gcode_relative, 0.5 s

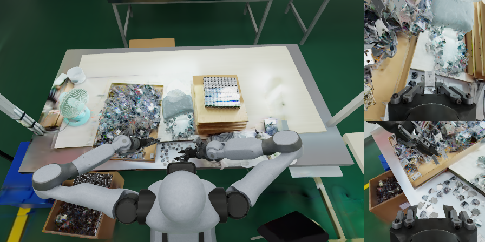R 342 25 106, 20 70 -69, 82 -50 -28, 54. L 437 149 118, 39 -55 -74, 13 -76 63, 21. Camera -135 -1 1319, 52 -1 -86, -3 -100 -1

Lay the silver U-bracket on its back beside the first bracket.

T1 G91 G1 X10.2 Y6.4 Z14.0 A11.0 B-3.7 C2.2 S53.5
T2 G91 G1 X-17.1 Y-14.9 Z5.8 A-13.1 B2.7 C0.5 S0.0
